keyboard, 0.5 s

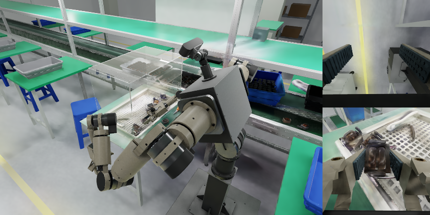R -118 862 1089, -79 57 -22, -27 0 96, 35. L -300 832 652, 2 100 -2, 58 1 82, 75. Camera 923, 0 56 83, 100 0 0

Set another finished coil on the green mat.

R> d7 r1 s2 q1 x35
